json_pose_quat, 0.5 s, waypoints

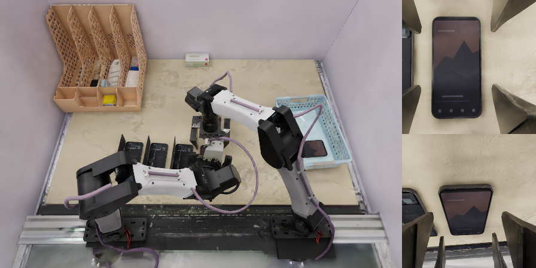R 288 -11 40, -1 -4 -100, -10 -99 4, 88. L 203 -4 42, 78 -7 -62, -11 -99 -2, 88. Camera -111 33 859, 48 -1 -88, -2 -100 1
{"right": {"position": [0.288, -0.011, 0.040], "rotation": [0.022, 0.999, -0.049, -0.006], "gripper": 0.088}, "left": {"position": [0.203, -0.004, 0.042], "rotation": [0.015, 0.897, -0.052, 0.438], "gripper": 0.088}}

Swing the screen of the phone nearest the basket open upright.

{"right": {"position": [0.287, -0.012, 0.038], "rotation": [0.023, 0.998, -0.050, -0.004]}, "left": {"position": [0.204, -0.005, 0.025], "rotation": [0.021, 0.895, -0.040, 0.444]}}
